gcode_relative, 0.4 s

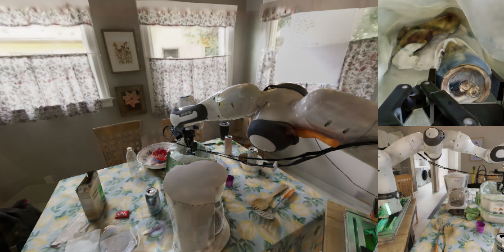R 778 -121 175, 0 -4 -100, 90 -44 2, 66. Camera 228 477 663, 63 -69 -36, -75 -66 -7

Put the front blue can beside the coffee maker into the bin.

G91 G1 X-0.4 Y0.2 Z0.1 A0.0 B0.0 C0.0 S65.5
